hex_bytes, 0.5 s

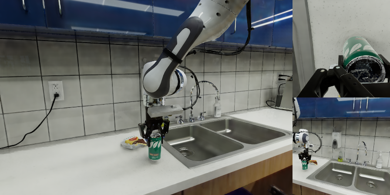R 28 284 610, 0 100 1, -91 0 -40, 59. Camera 373, 0 13 99, 100 3 0

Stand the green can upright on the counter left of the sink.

7FD802862800800800CBA
